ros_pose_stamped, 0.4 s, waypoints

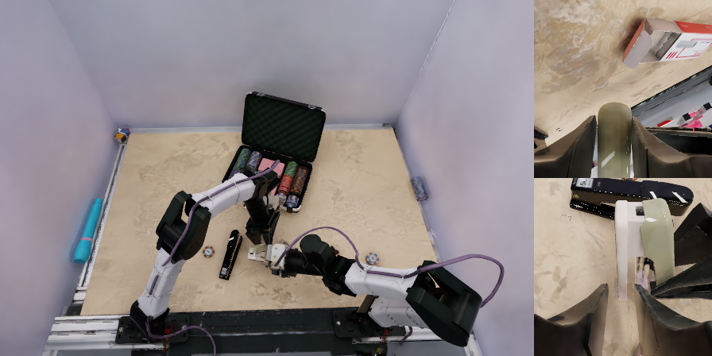R 167 -25 73, 24 87 -44, 96 -14 26, 24. L 222 -15 56, -40 -30 -87, -24 -88 42, 28. Camera -147 -5 1000, 55 -2 -83, -3 -100 1
right_pose: {position: {x: 0.1669, y: -0.0254, z: 0.0733}, orientation: {x: -0.593, y: -0.605, z: -0.466, w: 0.256}}
right_gripper: {position: 0.0241}
left_pose: {position: {x: 0.2223, y: -0.0153, z: 0.0564}, orientation: {x: 0.952, y: -0.163, z: -0.178, w: 0.188}}
left_gripper: {position: 0.0280}

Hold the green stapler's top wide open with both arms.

right_pose: {position: {x: 0.1694, y: -0.0184, z: 0.0705}, orientation: {x: -0.592, y: -0.605, z: -0.466, w: 0.256}}
right_gripper: {position: 0.0238}
left_pose: {position: {x: 0.2221, y: -0.0153, z: 0.0564}, orientation: {x: 0.952, y: -0.163, z: -0.178, w: 0.188}}
left_gripper: {position: 0.0000}
